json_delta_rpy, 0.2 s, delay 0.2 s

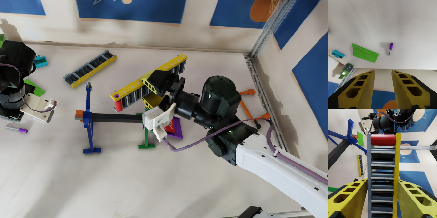R 327 -32 278, 53 84 -9, 7 6 100, 54. L 359 331 125, 22 35 -91, -96 23 -14, 32. Camera -1 -2 699, 53 -14 -84, -8 -99 12

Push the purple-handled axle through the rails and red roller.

{"right": {"grip": 0.45}, "left": {"position": {"x": -1.0, "y": -1.2, "z": -9.8}, "rotation": {"roll": 0.1, "pitch": 0.2, "yaw": -0.1}}}
